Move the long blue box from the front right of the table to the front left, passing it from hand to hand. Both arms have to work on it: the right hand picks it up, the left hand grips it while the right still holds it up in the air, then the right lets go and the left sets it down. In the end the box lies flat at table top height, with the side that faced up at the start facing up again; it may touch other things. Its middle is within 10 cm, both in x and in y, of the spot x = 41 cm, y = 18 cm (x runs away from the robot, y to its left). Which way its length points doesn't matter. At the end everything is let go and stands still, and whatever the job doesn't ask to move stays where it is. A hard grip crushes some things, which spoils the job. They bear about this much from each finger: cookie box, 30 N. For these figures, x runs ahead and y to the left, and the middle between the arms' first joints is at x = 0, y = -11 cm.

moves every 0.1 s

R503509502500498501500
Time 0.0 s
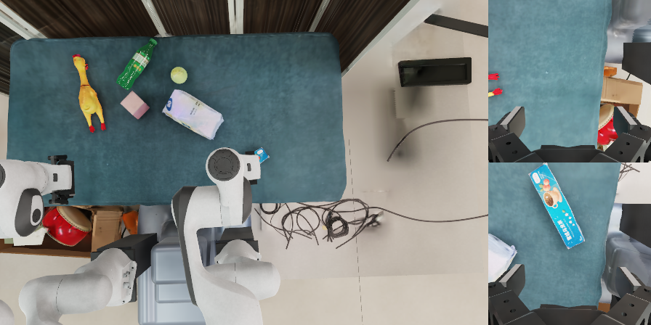C586 R490750256499600500507500400085e498666138 L367750252499600501505501400085e372666133

R506518504500496501500
R510532507499492502500
R514544510498490503500
R514548511498490503500
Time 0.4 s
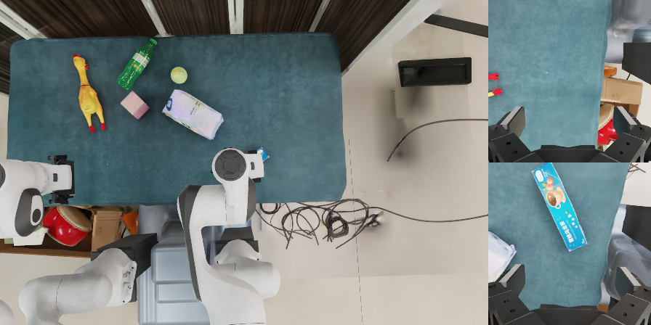C586 R492756257497600501513501401085e499665140 L367750252499600501505501400085e372666133

R515551512497489503500
R516552513497488503500
R515550513497488502500
R515551513497488502500
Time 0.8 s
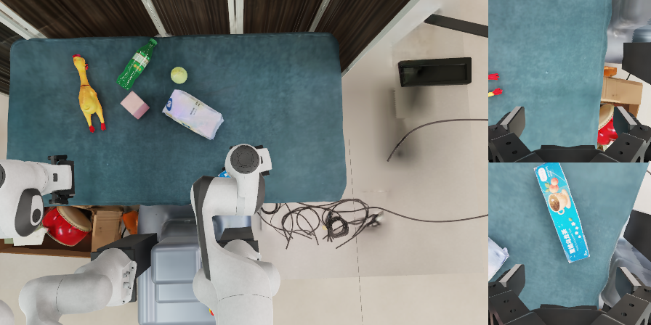C586 R496769260493600499522501402085e500662150 L367750252499600501505501400085e372666133

R514552513497487502500
R513551512497487502500
R513552512497487503500
R513553512498488503500
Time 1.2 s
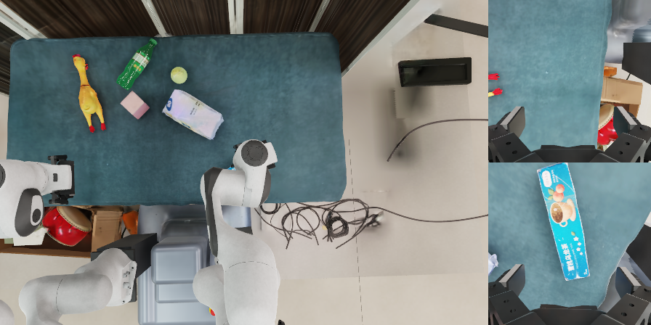C586 R501782263491600496533500406085e501659163 L367750252499600501505501400085e372666133

R512551513498489503500
R511550513498489504500
R510547513497489503500
R510542513498490503500
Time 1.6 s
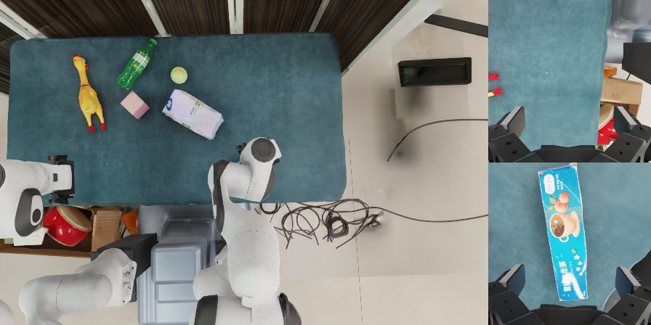C586 R505794265487599494543500410085e501658177 L367750252499600501505501400085e372666133

R509537513498492502500
R507528511498494501500
R505523510498495501500
R504520509499495501500
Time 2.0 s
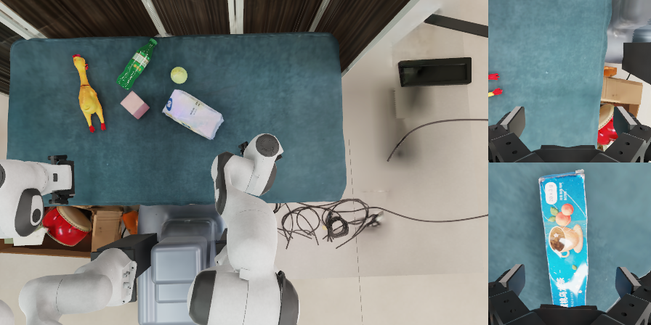C586 R507801266486599492547499412085e500659187 L367750252499600501505501400085e372666133

R504518509500496501500
R504518507500496500500
R504518506500496500500
R504518506499496500500
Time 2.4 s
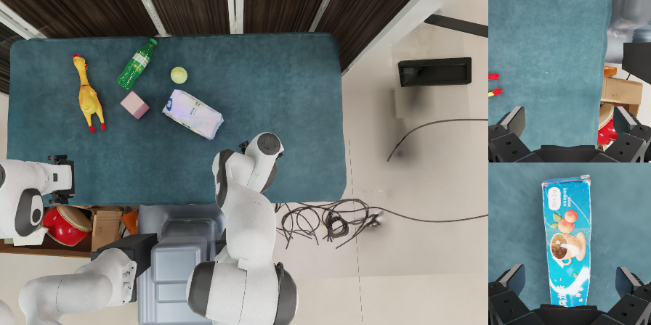C586 R507804268486599492550500414085e499660192 L367750252499600501505501400085e372666133

R504518506499497501500
R504516506
R503514506
R503511505
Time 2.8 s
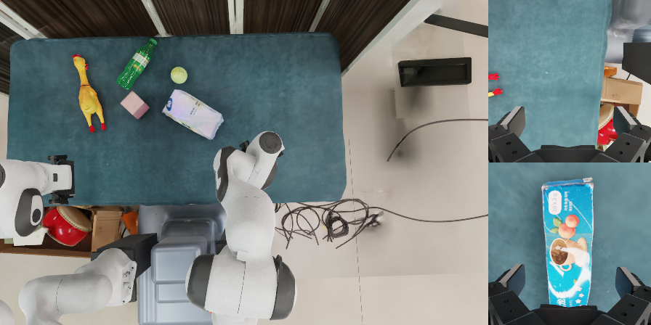C586 R508807268485598491551500414085e499661195 L367750252499600501505501400085e372666133

R502509504
R501508504
R501508503
R501508503
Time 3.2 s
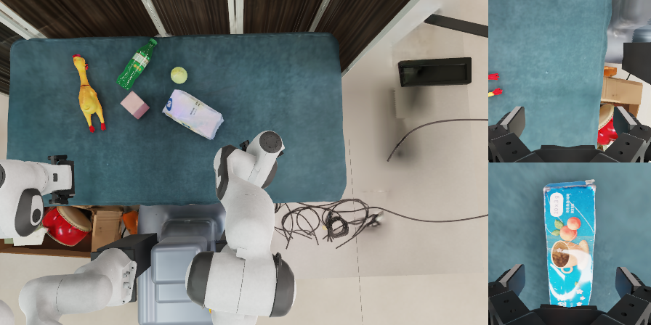C586 R508808269485598491552500414085e499661196 L367750252499600501505501400085e372666133

R501506502
R501504502
hold
hold
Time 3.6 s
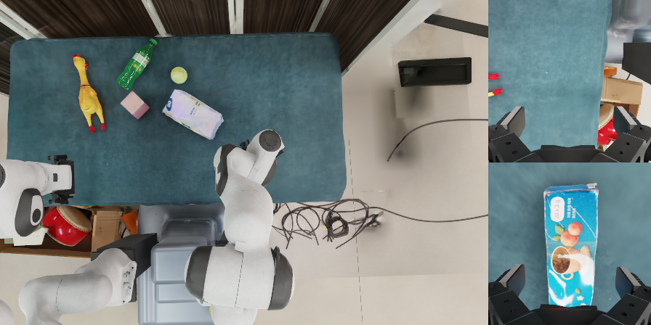C586 R509809269485598490552499415085e498662199 L367750252499600501505501400085e372666133

R500498500
R499498499
R499498498
R499498498
R499498498
R499498498
R499498498
R499498498
R499498498
R499498498
R499498498
R499498498
R499498498
R499498499
R499498499
R499498499
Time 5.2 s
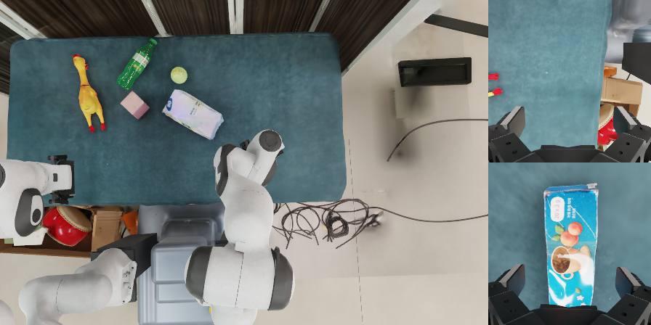C586 R509809269485598490552500415085e498662199 L367750252499600501505501400085e372666133

hold
hold
hold
hold
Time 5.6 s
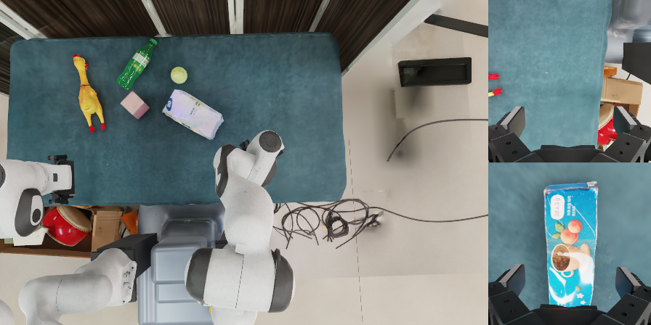C586 R508809269485598491552500415085e498661198 L367750252499600501505501400085e372666133

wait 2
R500508500
R499515499
R498523499
R498529500500498499500
R498532501
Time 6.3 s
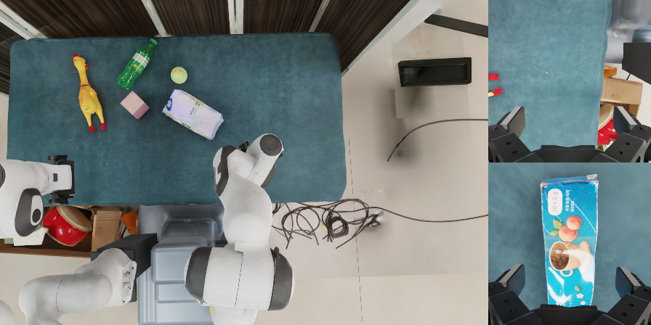C586 R507811268483598492552502415085e498662199 L367750252499600501505501400085e372666133

R499532502499498498500
R501529502498499497500
R502526503498499498500
R502523504
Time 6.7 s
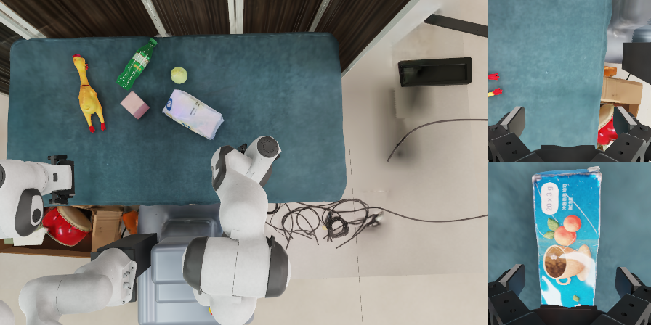C586 R506816267484598492553501415085e496663204 L367750252499600501505501400085e372666133

R502522505
R502522506
R502521506
R503519507
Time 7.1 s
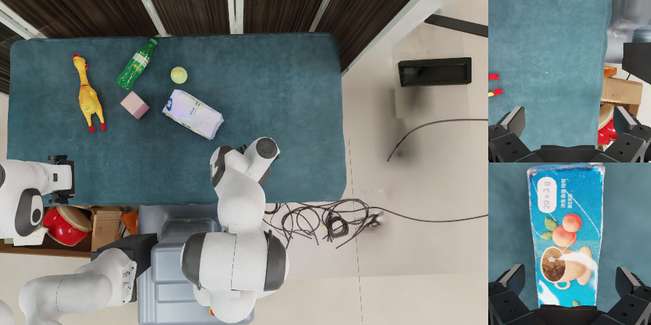C586 R505819266484598492553501415085e496664206 L367750252499600501505501400085e372666133

R504516507
R505514508
R505513508
R505512508
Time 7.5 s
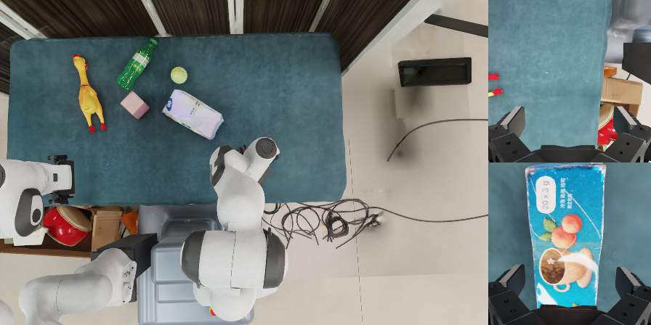C586 R505820266484598491553501415085e495665208 L367750252499600501505501400085e372666133

R505512508
R504512506
R503511503
R502508501
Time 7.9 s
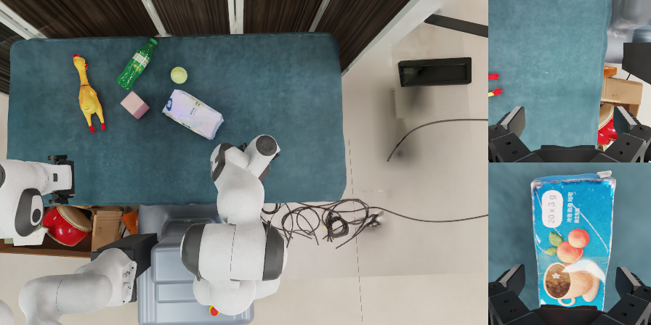C586 R506822268485598491553500415085e495667211 L367750252499600501505501400085e372666133

R501504499
R500499499
R499496500
R499495500
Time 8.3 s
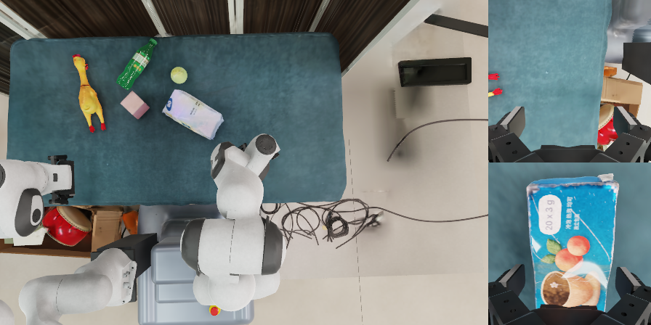C586 R507824268485598490553499415085e495668213 L367750252499600501505501400085e372666133

R499495499
R499495499
R499495499
R499495499
R499495499
R499496498
R499497498
R499498496
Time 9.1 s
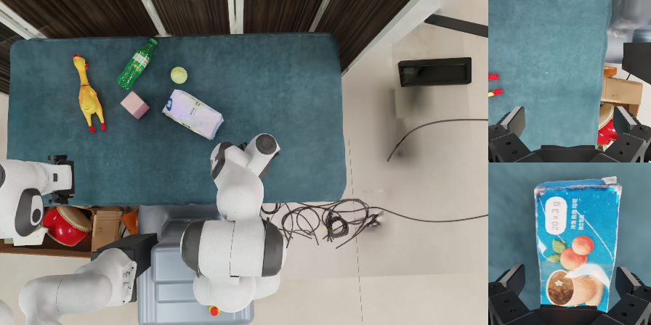C586 R507823269485598491553500415085e495667212 L367750252499600501505501400085e372666133

R499499496
R499500496
R500500497
hold
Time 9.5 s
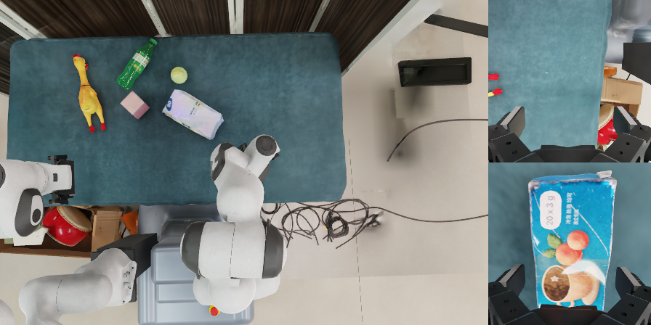C586 R506823268485598491553500415085e495667212 L367750252499600501505501400085e372666133

hold
hold
hold
R500500501500500499461
R500500501500500499461
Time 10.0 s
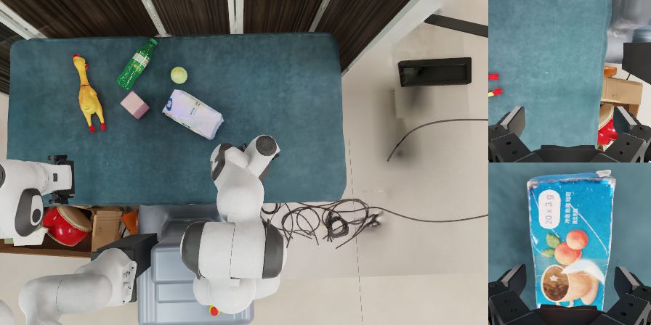C586 R506823268485598491553500415075e495667211 L367750252499600501505501400085e372666133

R500500501500500499464
R500500501500500499479
R500500501500500499495
hold
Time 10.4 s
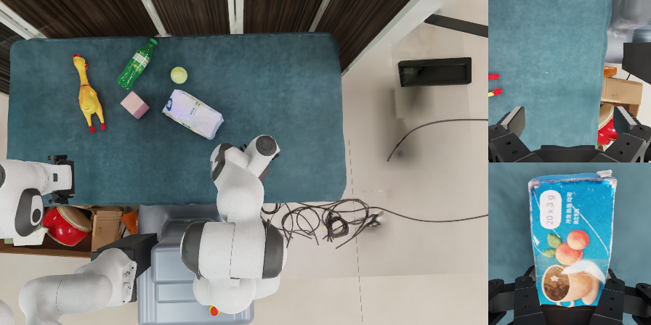C586 R506823268485598491553500415046e495667211 L367750252499600501505501400085e372666133

hold
hold
hold
hold
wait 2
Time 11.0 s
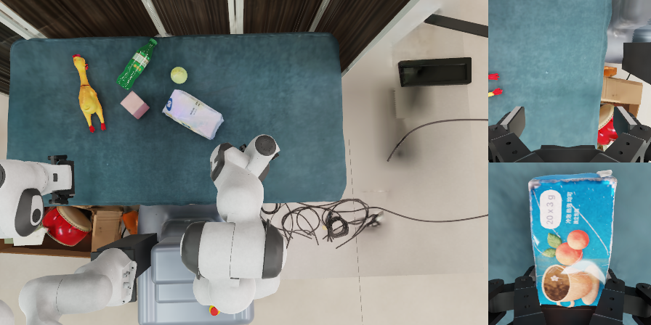C586 R506823268486598490553500415047e495667211 L367750252499600501505501400085e372666133

hold
hold
hold
hold
R501501500500500500506
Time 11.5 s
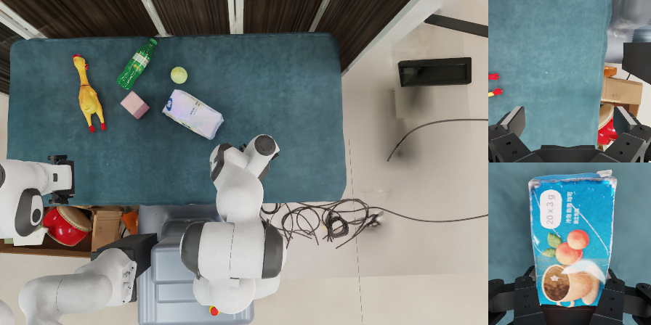C586 R506823268486599491553500415047e495667211 L367750252499600501505501400085e372666133

R500501500500500500506
R500501500500500500506
hold
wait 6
R500501499500500501494
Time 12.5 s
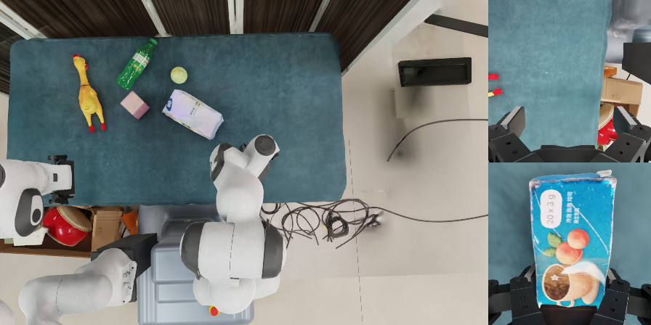C586 R506823268486599491553500415053e495667211 L367750252499600501505501400085e372666133

R500501499500500501494
R500501499500500501494
hold
hold
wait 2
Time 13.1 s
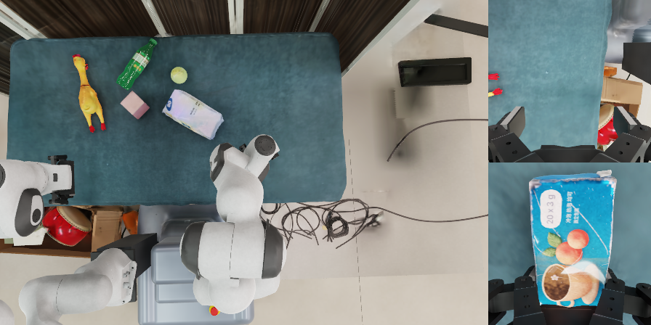C586 R506823268486599491553500415047e495667211 L367750252499600501505501400085e372666133

hold
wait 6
R500492499
R500483499
R499468499
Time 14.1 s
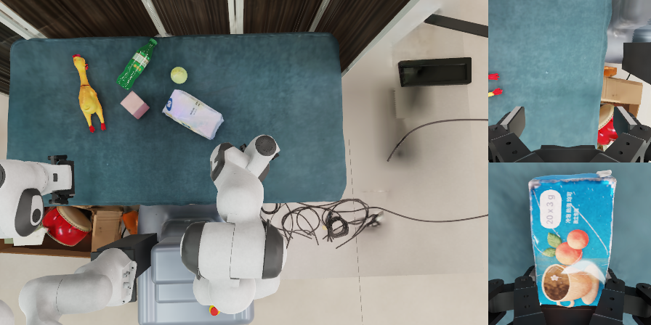C586 R506822268485598491553500415047e495666210 L367750252499600501505501400085e372666133

R497454499
R495451499
R487447498500503500500
R480447495500504500500
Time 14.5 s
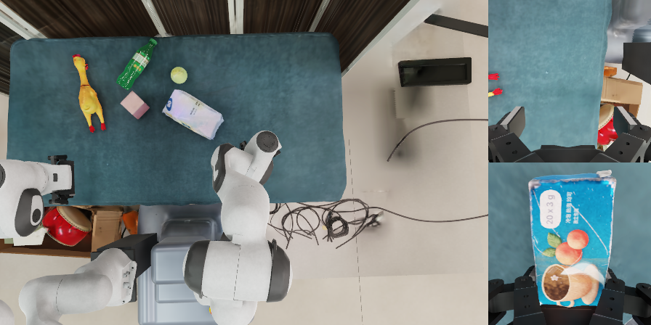C586 R506811270485598491553500415047e497662200 L367750252499600501505501400085e372666133

R477452494500505499500
R469458494500506499500
R462464494500507499500
R461471494499507499500
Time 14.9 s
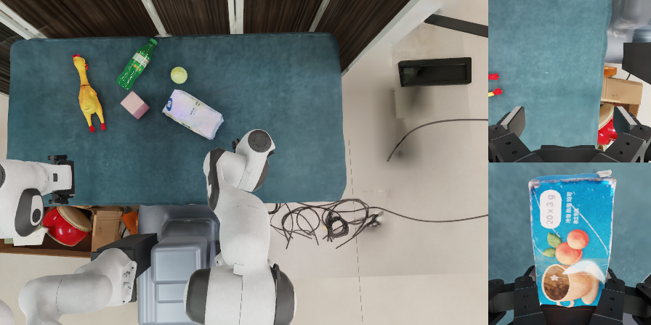C586 R497800270483598493548501412047e498659188 L367750252499600501505501400085e372666133

R457478494499508499500 L505503503500500498500
R455484494499509498500 L511507506500500496500
R457488495499509498500 L515509508500500495500
R455491495499510499500 L525516513500501492500
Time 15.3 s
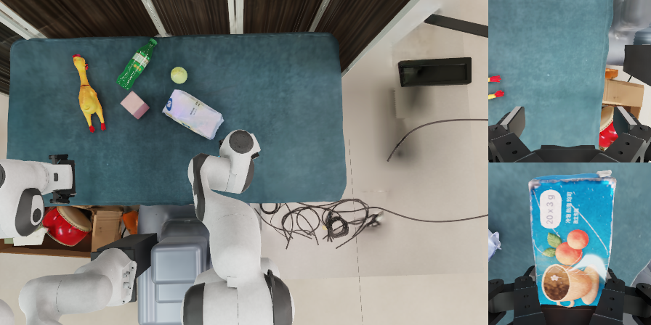C586 R484796269484598493541500409047e497658184 L368750253500600502505502400085e371665133

R453492497500511499500 L533523517499501489500
R455493498500511500500 L535526519499501488500
R453493499501511500500 L537529521498502487500
R453493500501511500500 L538530522498502486500
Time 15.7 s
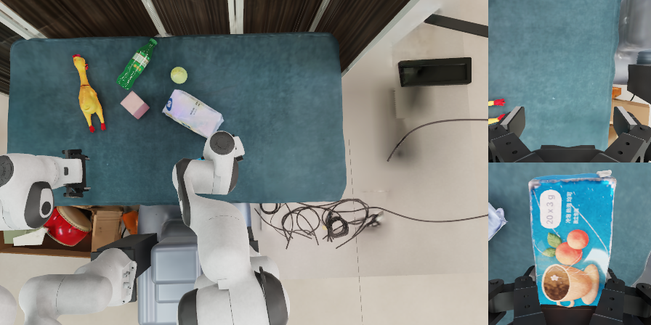C586 R471796268483598493532499405047e495658184 L378755258511599503504502400085e370663139

R454494501501511500500 L538529521498502486500
R452495501501511500500 L537531521498502487500
R451495502501511500500 L536532520499502487500
R453496504501511500500 L533530519499502488500
